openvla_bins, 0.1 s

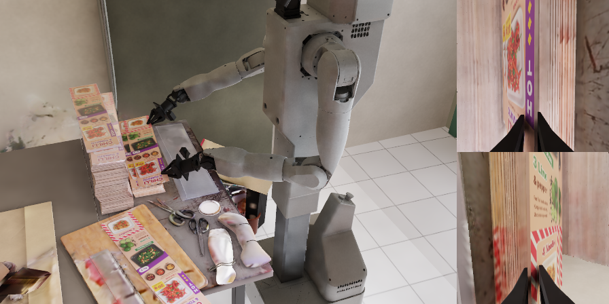R -384 -139 2436, -68 69 -25, -44 -66 -61, 10. L -268 88 2103, -90 29 33, 44 66 61, 11. Base. Head 3 57. Camera 1321, 0 -83 -56

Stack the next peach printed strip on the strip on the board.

127 126 127 129 128 127 0 127 126 127 128 128 129 0 128 128 128 128 128
